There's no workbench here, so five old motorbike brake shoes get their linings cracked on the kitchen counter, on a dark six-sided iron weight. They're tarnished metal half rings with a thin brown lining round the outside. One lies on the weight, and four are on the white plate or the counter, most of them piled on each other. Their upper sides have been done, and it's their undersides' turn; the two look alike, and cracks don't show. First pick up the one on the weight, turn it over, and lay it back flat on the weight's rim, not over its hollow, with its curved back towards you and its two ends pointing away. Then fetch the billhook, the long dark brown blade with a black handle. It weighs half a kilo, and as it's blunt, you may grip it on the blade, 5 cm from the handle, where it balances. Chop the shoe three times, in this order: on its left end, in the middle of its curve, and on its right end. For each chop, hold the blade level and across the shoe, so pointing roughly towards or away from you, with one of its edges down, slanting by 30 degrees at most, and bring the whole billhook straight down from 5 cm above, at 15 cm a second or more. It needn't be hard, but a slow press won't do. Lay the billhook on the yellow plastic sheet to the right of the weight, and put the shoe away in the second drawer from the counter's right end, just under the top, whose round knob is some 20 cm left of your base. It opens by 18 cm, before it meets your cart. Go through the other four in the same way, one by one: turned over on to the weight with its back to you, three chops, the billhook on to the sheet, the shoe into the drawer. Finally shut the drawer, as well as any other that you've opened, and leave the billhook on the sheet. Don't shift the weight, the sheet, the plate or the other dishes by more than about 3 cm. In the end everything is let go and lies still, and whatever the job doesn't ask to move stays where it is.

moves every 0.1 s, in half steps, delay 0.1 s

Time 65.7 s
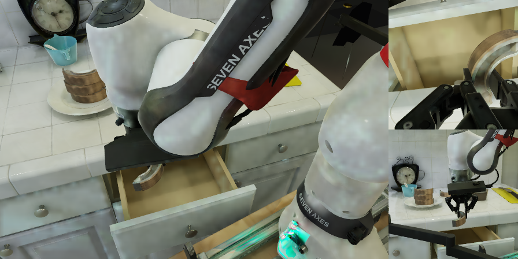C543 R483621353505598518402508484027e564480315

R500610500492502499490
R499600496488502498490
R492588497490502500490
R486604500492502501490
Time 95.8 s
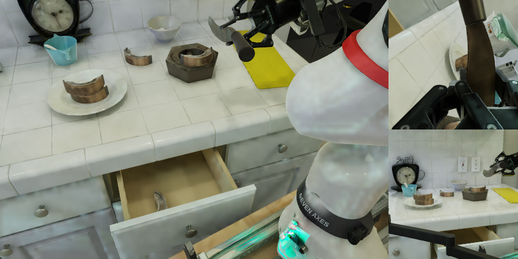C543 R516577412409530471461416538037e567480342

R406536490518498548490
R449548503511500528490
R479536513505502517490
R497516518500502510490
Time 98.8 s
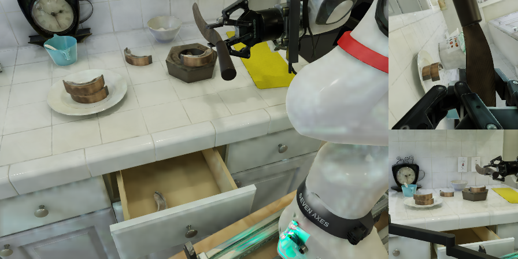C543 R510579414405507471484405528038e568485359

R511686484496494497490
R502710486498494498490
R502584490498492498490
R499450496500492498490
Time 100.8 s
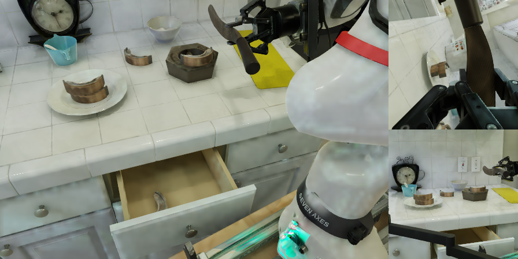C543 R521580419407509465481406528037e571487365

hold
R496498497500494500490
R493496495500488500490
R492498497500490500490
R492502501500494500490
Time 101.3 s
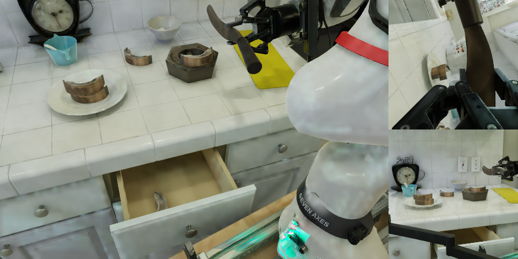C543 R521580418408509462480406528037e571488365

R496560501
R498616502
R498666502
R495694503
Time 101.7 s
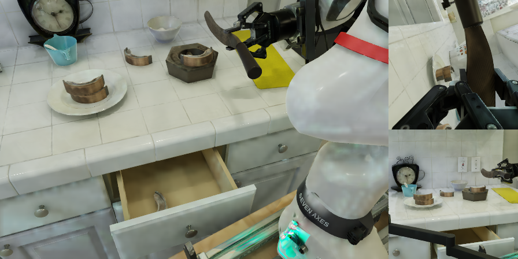C543 R521586418409509461478407529037e570490369

R495582503
R495456505505498505490
R500404520505508483462
R502378525511516470462
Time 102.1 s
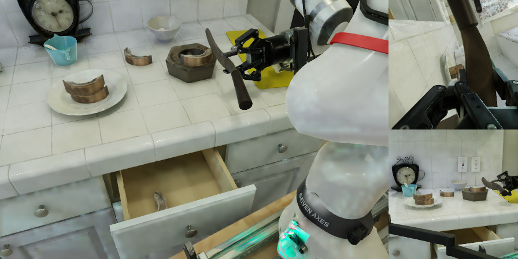C543 R520599417409505459482406528038e571497380

R507420532519528451463
R511476530524538435463
R523530532521544427463
R535562535516544424490
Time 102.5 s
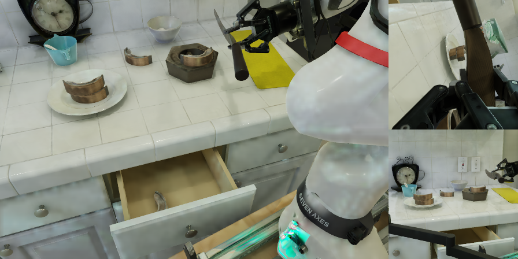C543 R522588427409530471463411525037e569486362

R558580551510538422490
R577586568504532421490
R595582586501518427490
R602576599497508435490
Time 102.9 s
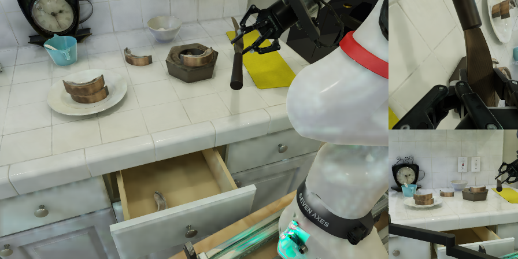C543 R529598434421560486439427530037e567482351

R607568616495494438490
R609568631490484439490
R600564646491474435490
R589560654491468433490
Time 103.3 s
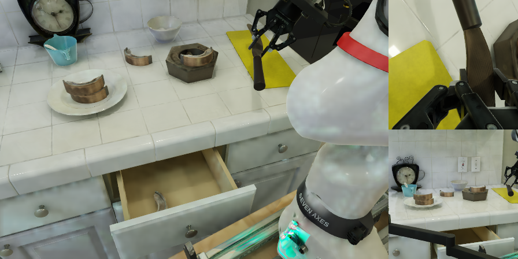C543 R548608448449584481416456531036e566486361

R556542652496466430490
R531524648503464427490
R502530626507468436490
R485542605511472447490
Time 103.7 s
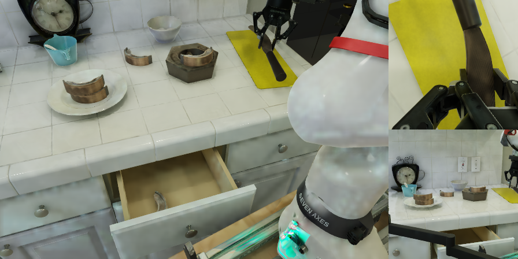C543 R558614467487595473402491517036e562495377

R485548571510480467490
R496552546507488483490
R506544534507492493490
R512534526507494497490
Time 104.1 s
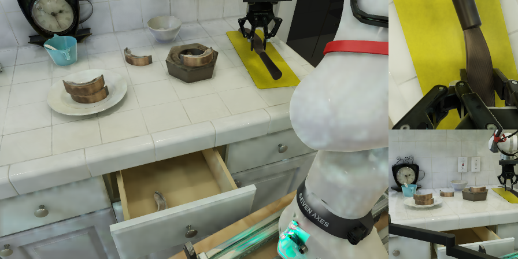C543 R555620474506596474401509509036e556501384

R508518524508494499490
R500508522508494501490
R496504522508494501490
R497502520508494501490
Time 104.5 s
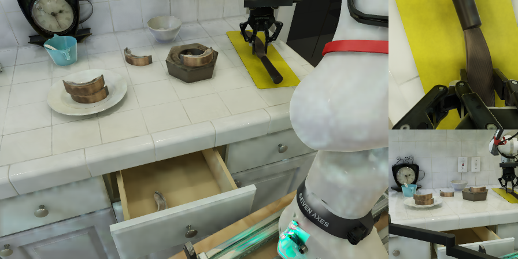C543 R557623475507596474401510509036e556503386

R495504519506492501490
R495504519506492501490
R495504515506494501490
R496504511504494501490
R497502506
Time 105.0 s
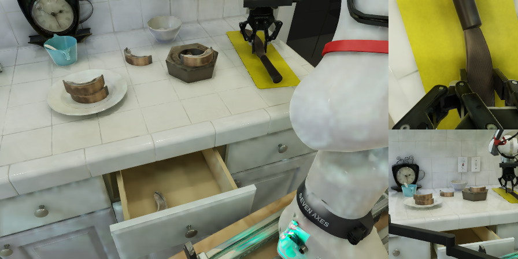C543 R557623477508597476401510509036e556503386

R497502504
hold
hold
hold
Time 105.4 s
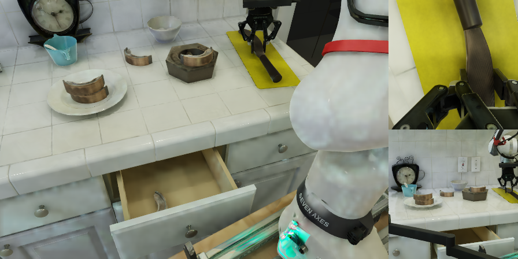C543 R556624478508597477401510507036e556503386

hold
R502502500500500502524
R500504500500500500524
R500502498500500500524
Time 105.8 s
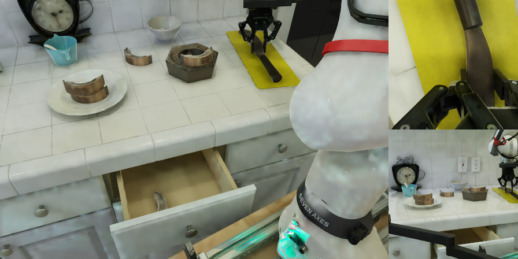C543 R556624478508597477401510507040e556503386

R499504496500500500517
R497474493502498498500
R495442495507494495495
R482444501524482488495
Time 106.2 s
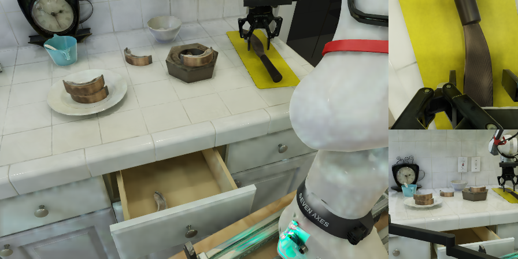C543 R557622479508597479401510506059e556503385

R467456502542470481500
R448458452551476487500
R433456397551488497500
R429442349539514511500
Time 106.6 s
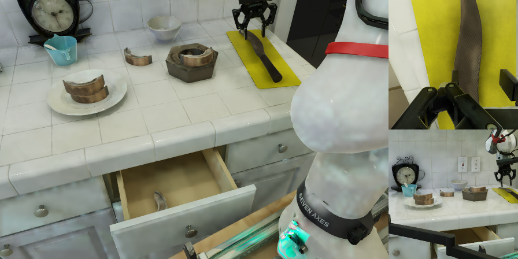C543 R551615485517599502402517495055e555496377

R432430323527536519500
R426426322516554523500
R418430331512566524500
R396444352506574521500
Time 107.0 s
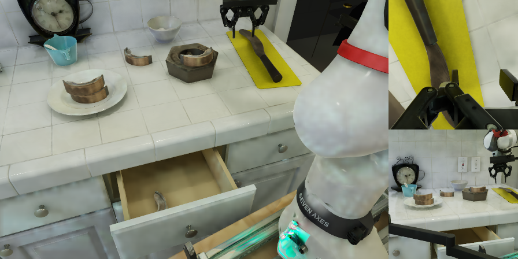C543 R541606470512598515401511508055e557485359

R379460367501578518500
R372480386496580513500
R369494402492580511500
R409530427490562508500
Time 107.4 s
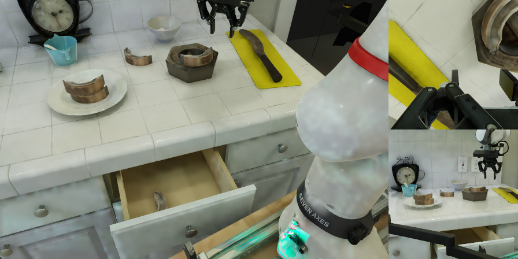C543 R522597454508598516409500542055e558481345

R446558450491542505500
R483556473491526503500
R499546482492518501500
R502530488495512503500
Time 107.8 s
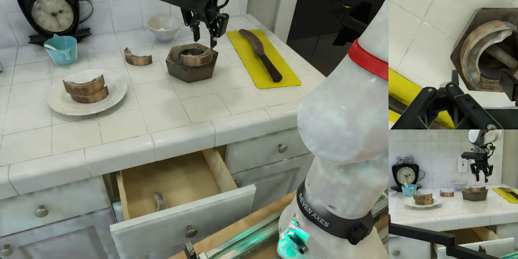C543 R510601446509599512421499562055e556481345

R502518490497510504500
R502512490497508504500
R502512490498508502500
R502512488498508502500
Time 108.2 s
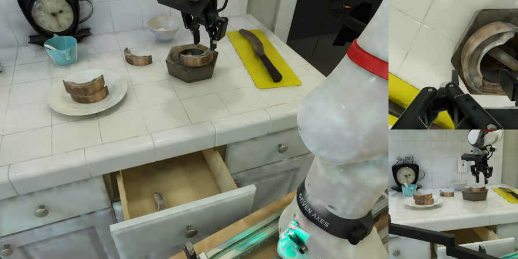C543 R510603446509599512423499563055e555481347

R500510490498506502500
R499508492
R497504495
R496500497
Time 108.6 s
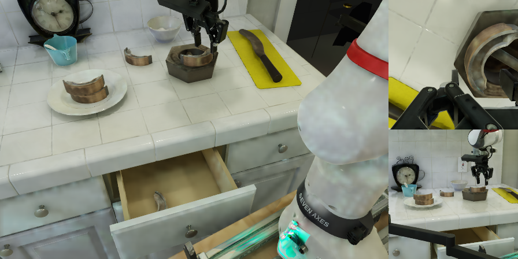C543 R511604445509599510425500566055e555481347

hold
hold
hold
hold
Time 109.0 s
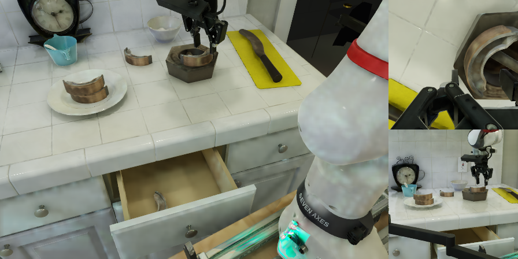C543 R510604445508599510425500566055e555481347

hold
R502528500494498499500
R502558498488496500500
R502556500488496500500
R501544504492496501500
R499522508496496499500
R498506510
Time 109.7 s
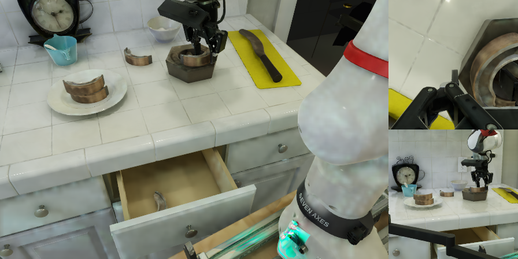C543 R511612443508599506425503566055e553483351

R496498509500494500460
R496496511500494500460
R498498510500496500460
R499500508498498500460
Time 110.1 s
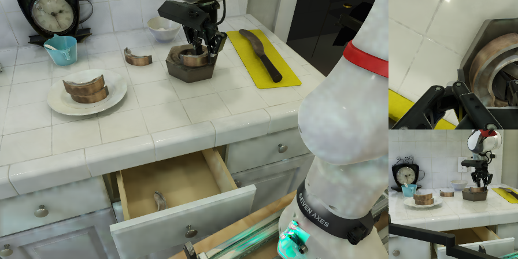C543 R510612444508599506425502566042e553483351

R501502504498498500468
R502504500498500500472
R502504498498500500472
R502504498498500500472
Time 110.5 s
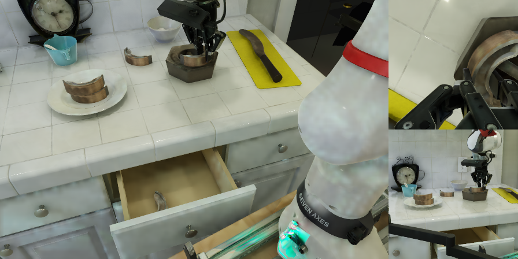C543 R510611445508600506424502565028e553483352

R502504498
R502504498
R502504498
R502504498
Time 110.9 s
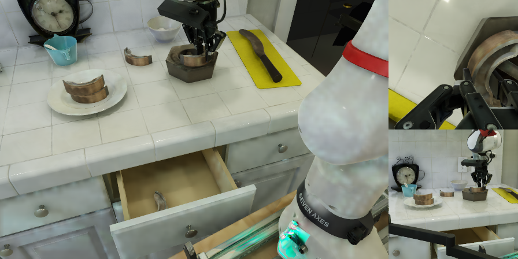C543 R510611445508600506424502565028e553483352

R501470494
R499438492498498498490
R478424449499476492490
R456416407502456488490
R447434363502444486490
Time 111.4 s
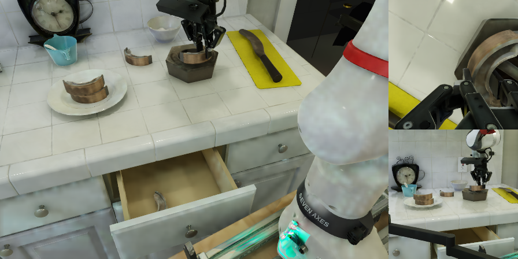C543 R508608443509599504420505560028e553482350

R452454333505438483490
R473482319507440483490
R490500315507444483490
R506514318509448485490
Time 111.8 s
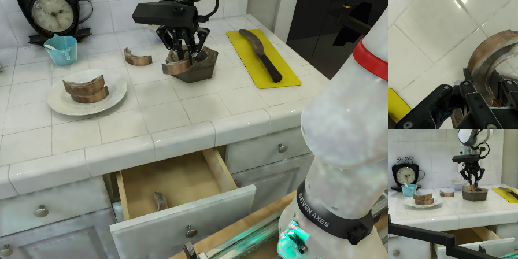C543 R497604421515599505407512534028e555480338

R513520326508450487490
R517528332510454490490
R516532338512456492490
R518538341511458494490
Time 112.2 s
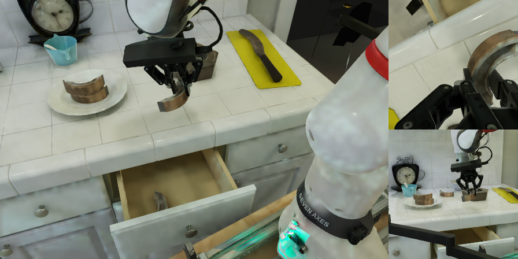C543 R495608397521598507403520513028e559479328

R518542343511462496490
R517546345511466498490
R517548347510468500490
R514530397510480502490
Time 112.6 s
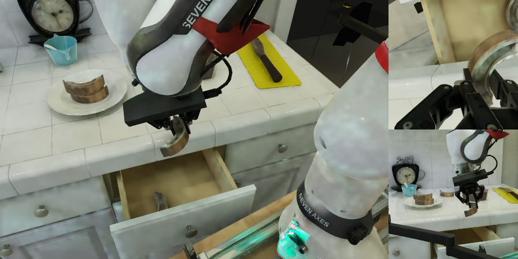C543 R496618369525596513404527489028e563479320

R514512446509490506490
R508496487509498508490
R505490505508502510490
R505490507506502509490
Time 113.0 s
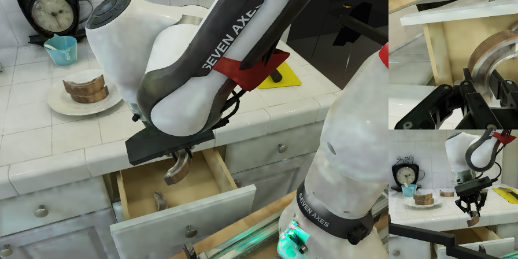C543 R497622359526595516406529482028e564479318

R505490507506502509490
R507490505507502507490
R506492503505502505490
R502494500
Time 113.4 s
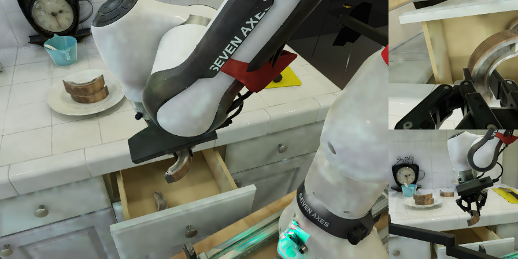C543 R497621360524596517405526483028e566479317

hold
hold
hold
R498504500
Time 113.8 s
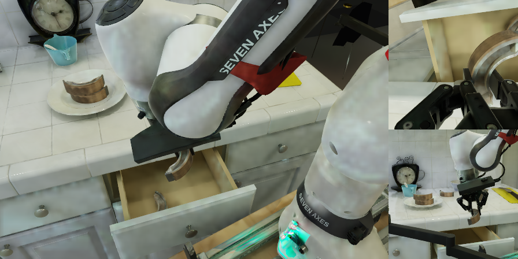C543 R498620360522596519405525483028e568480315

R498504500
R498504500
R498504500
R498504500
R498504500
R498504500
R496502499
R496500501
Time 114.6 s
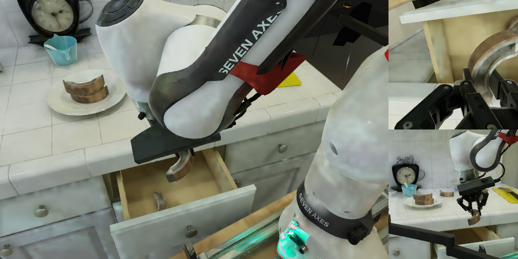C543 R498620359522596518405526483028e568480315

R496498501
R496496501
R496496501
hold
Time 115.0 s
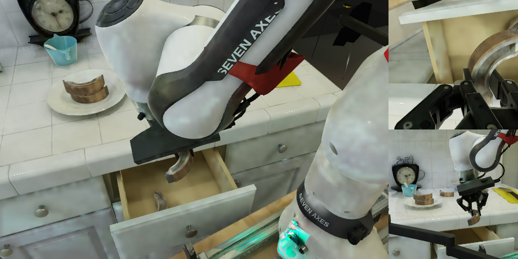C543 R498621359522596518405525483028e567480316

hold
hold
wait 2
R504542503
R501584504
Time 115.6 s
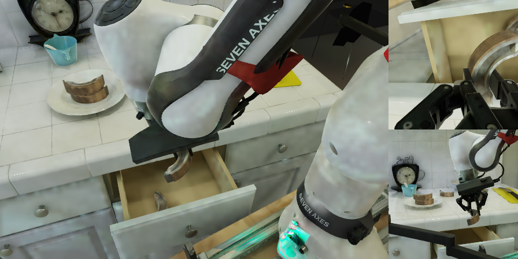C543 R497621359522596518405525483028e566480317

R501624506
R502652500
R501662492494502499490
R494664487490504500490
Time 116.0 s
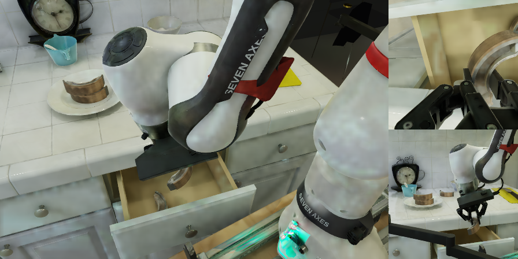C543 R498634363523594523405527483028e552480328

R485662483489504502490
R480662486489506502490
R482634487489506502490
R485604483491504503490
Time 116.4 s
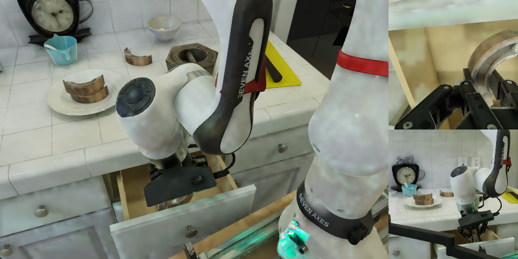C543 R499655364523595522405527483028e534489352

R485568483493502503490
R485542483
R486520485
R490506486
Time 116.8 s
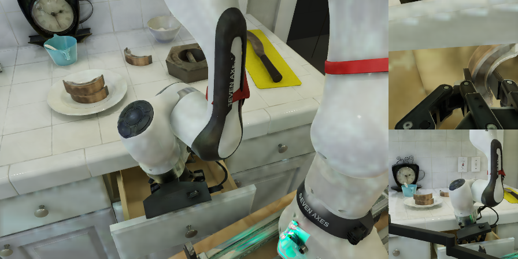C543 R498667363524595520405527484028e524498363

R492500486
R494500487
R494500487
R494500487
R495500485
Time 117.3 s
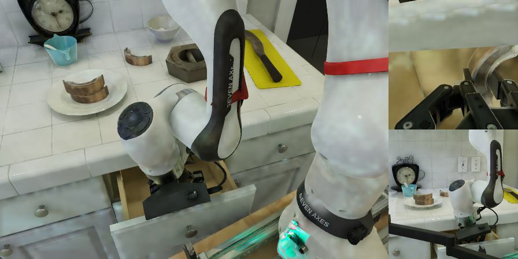C543 R498667363524595520405527484028e523499363

R495500485
R495500485497500504514
R495500485497500504512
R495498485497500504512
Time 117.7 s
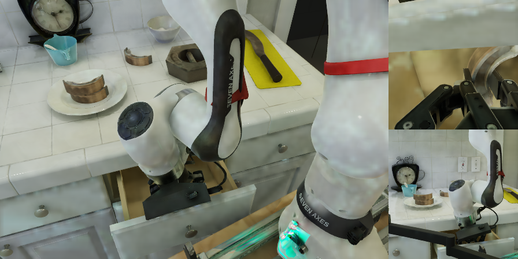C543 R498667363524595520405527484031e523499363

R496500487498500502506
R499500492
R503500494
R505500497
